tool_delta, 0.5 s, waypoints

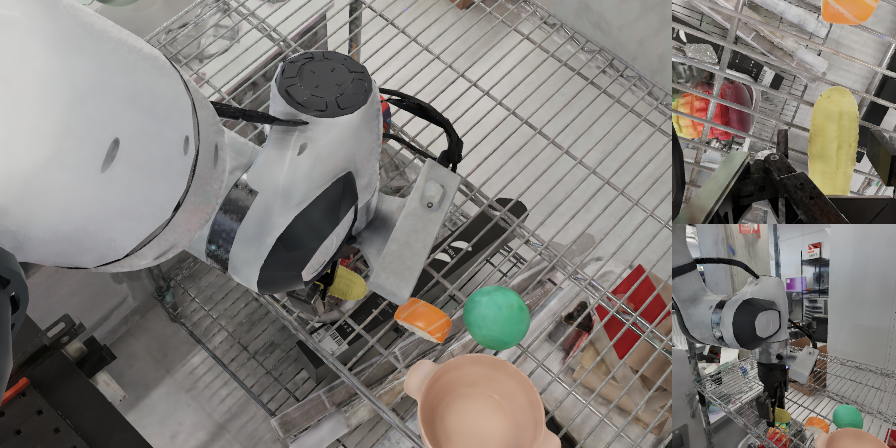R -6 824 365, 0 100 0, -41 0 -91, 61. Camera 837, 0 89 46, 100 0 0

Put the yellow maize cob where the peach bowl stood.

R499503500499500500495
